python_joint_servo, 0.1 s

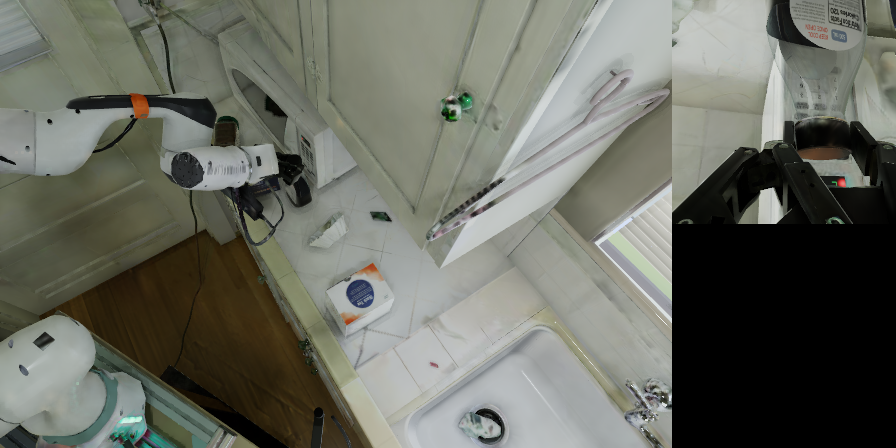R joints 69 66 -65 -118 134 157 -72, 670 -29 178, 70 -18 -69, 24 97 -1, 40. Camera 182 -440 1084, 39 23 -89, 50 -87 0
arm.servo_j([1.210, 1.160, -1.135, -2.065, 2.332, 2.733, -1.265])
arm.gripper.move(0.040)

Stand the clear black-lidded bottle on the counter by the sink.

arm.servo_j([1.206, 1.164, -1.132, -2.062, 2.334, 2.730, -1.264])
arm.gripper.move(0.000)
